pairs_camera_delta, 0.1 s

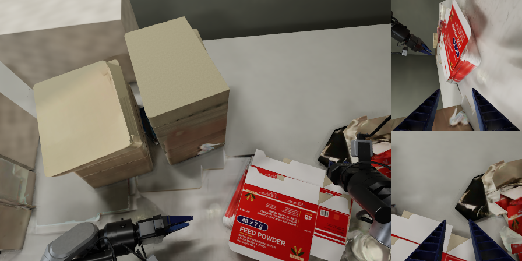R 426 96 774, 9 -30 95, 100 2 -9, 41. L -22 269 760, 95 -6 30, -21 58 79, 56. Camera 913, -6 -41 -91

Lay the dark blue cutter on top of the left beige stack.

R: position x=+38 y=-7 z=-7 rotation rx=+10.5 ry=-0.7 rz=-0.7 grip=+15 | L: position x=+29 y=+10 z=+2 rotation rx=+4.9 ry=-0.7 rz=+12.1 grip=-1
